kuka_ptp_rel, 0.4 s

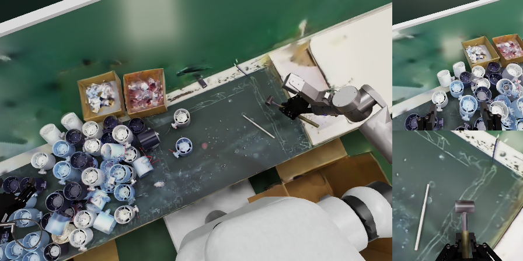R joints -48 57 30 -119 25 42 38, 309 -356 61, 40 30 -87, 60 -80 0, 12. L joints 30 44 -59 -121 -20 55 -64, 365 444 285, 76 -29 -58, -38 -92 -4, 70. Camera 152 48 983, 21 -9 -97, -40 -91 0

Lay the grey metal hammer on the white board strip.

R: PTP_REL {A1 1.60, A2 -3.90, A3 3.45, A4 3.86, A5 1.09, A6 3.45, A7 -1.70}
R: GRIP(0.0)
